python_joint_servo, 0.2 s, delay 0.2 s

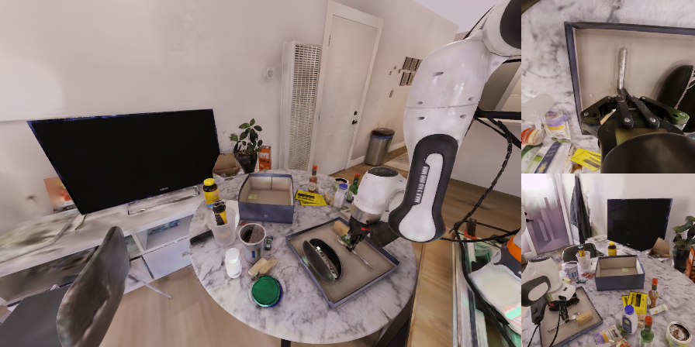R joints 16 23 -6 -162 -2 190 31, 341 51 27, 5 -3 -100, 33 95 -1, 9. Camera 260 602 582, 65 -61 -45, -69 -72 -2
arm.servo_j([0.283, 0.409, -0.109, -2.829, -0.028, 3.311, 0.533])
arm.gripper.move(0.009)

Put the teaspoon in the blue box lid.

arm.servo_j([0.277, 0.442, -0.096, -2.818, -0.017, 3.339, 0.555])
arm.gripper.move(0.000)
